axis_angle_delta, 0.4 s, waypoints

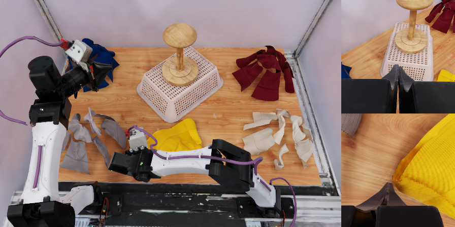R 158 152 33, 64 20 -74, 28 -96 -2, 0. L 339 227 362, 77 -63 -9, -63 -77 -4, 0. Camera -170 13 951, 51 3 -86, 2 -100 -2

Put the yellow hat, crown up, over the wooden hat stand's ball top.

right position: 3.0 -0.4 0.3; rotation: -0.22 -0.56 -0.80 6.3
left position: -0.1 0.1 -1.8; rotation: -0.05 1.00 -0.04 3.6
